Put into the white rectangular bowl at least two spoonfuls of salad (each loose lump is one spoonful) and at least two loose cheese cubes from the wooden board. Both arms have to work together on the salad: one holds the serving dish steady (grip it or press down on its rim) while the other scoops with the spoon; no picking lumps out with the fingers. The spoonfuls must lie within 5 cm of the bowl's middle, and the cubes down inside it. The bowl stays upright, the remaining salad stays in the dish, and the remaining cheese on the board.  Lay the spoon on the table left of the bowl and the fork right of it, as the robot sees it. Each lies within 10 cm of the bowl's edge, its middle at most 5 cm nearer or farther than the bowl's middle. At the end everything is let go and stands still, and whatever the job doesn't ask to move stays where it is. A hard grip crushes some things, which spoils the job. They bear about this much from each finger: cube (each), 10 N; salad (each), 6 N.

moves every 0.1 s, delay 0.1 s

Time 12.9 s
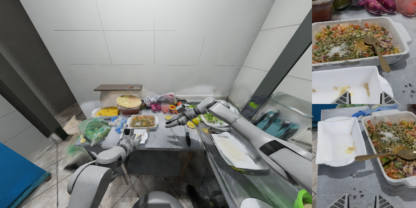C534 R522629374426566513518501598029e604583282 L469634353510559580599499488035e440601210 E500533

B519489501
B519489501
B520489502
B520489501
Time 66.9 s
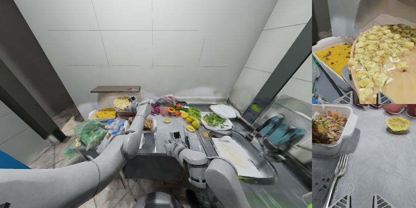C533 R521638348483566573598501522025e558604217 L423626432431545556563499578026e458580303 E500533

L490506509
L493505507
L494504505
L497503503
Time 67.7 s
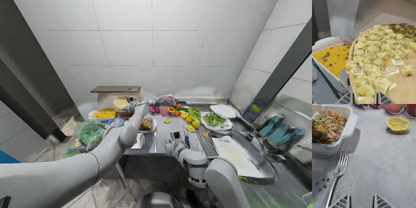C533 R521638348483566573598501522025e558604217 L419629436431545557563499578026e455574308 E500533

L500502500499500500489
L500501500500500500495
hold
hold
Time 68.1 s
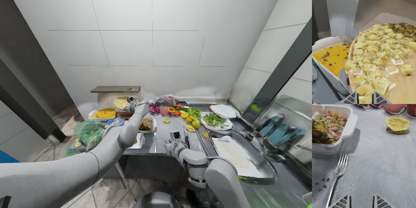C533 R521638348483566573598501522025e558604217 L419630436431545556563499578016e455575308 E500533

hold
L500496499
L500493498
L501489496
L502486494
L502485493
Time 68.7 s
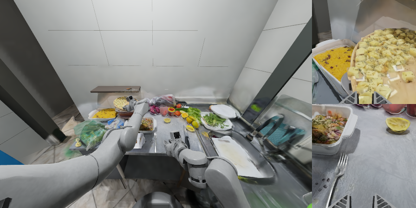C533 R521638348483566573598501522025e558604217 L418625435431545557563498578016e455577306 E500533

L502485492
L502492495
L502499498
L502502499
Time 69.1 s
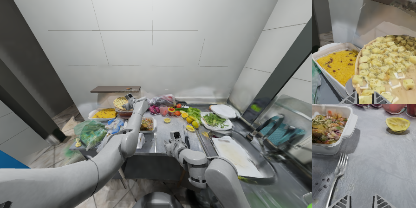C533 R521638348483566573598501522025e558604217 L418620433431545557563498578016e456580303 E500533

L502501499
L502501499
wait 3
L502501495499503500500
L504502490498505499500
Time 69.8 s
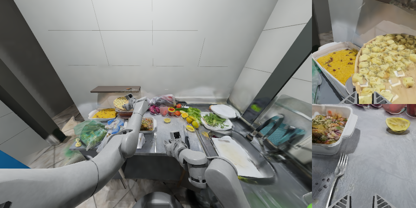C533 R521638348483566573598501522025e558604217 L419620433431545557563499577016e456581301 E500533

L507506480497510499500
L510507472496514499500
L509512463495516499500
L510513460494518499500
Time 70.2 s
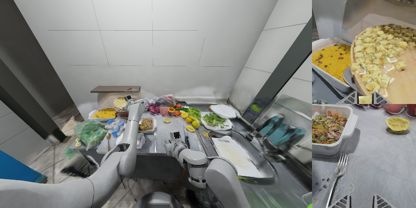C533 R521638348483566573598501522025e558604217 L424621423445549567577501563016e454594287 E500533

L511514456494520499500e483528450
L512513453494521499500e477522451
L511517449493520499500
L511518449493521500500
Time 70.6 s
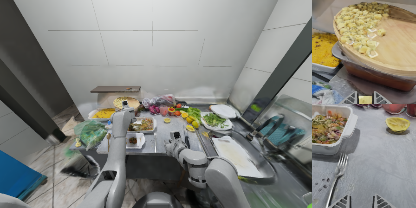C533 R521638348483566573598501522025e558604217 L431625408465556576591502540016e447603270 E500533

L510519449493521500500
L509521449494520500500
L510523448494520500500
L510526447494520500500
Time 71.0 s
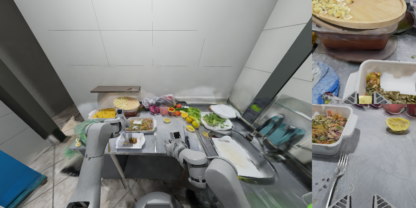C533 R521638348483566573598501522025e558604217 L438633389491563577599501510016e430604251 E500533

L507527449494519501500
L509526452494518500500
L507524460495515500500e452465466
L505523467497513500500e458464473
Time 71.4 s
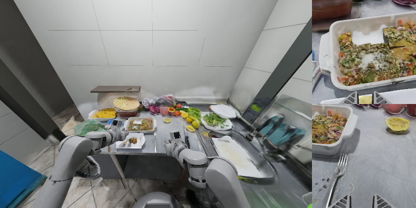C533 R521638348483566573598501522025e558604217 L444643369513569572599499483016e411596234 E500533

L499523477498508501500
L499523483498505501500
L499521491
L498520496
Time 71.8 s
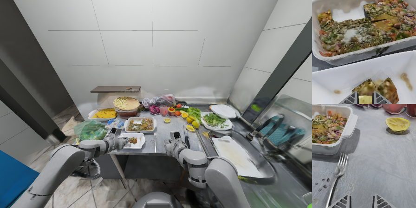C533 R521638348483566573598501522025e558604217 L445653360521571567596498472016e400587226 E500533

L498516498e495494497
L498513499e495495498
L498509500
L498506501
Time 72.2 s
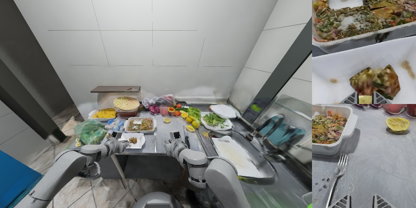C533 R521638348483566573598501522025e558604217 L445658359521571567596498472016e399585225 E500533

L498502501501500501512
L498500501501500501512
L498499502501500500506
L498498503
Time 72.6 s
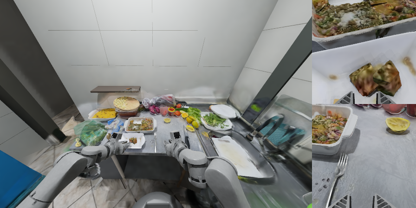C533 R521638348483566573598501522025e558604217 L445660358521571567596499472026e399585225 E500533

L498498502
L498498502
hold
hold
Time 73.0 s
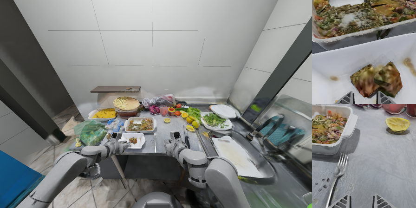C533 R521638348483566573598501522025e558604217 L445659359521571568596499472026e399585225 E500533

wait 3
L500495500
L500489500
L501478498
L500468497
L494466489501498500500
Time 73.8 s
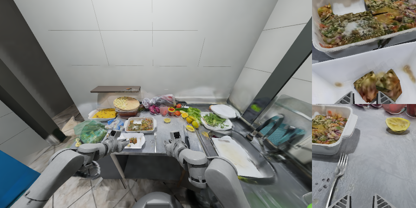C533 R521638348483566573598501522025e558604217 L444652359520570568596499472026e398584223 E500533

L487467481503497499500
L480475467503495498500e500477450
L475479458504495498500
L476484459504495499500
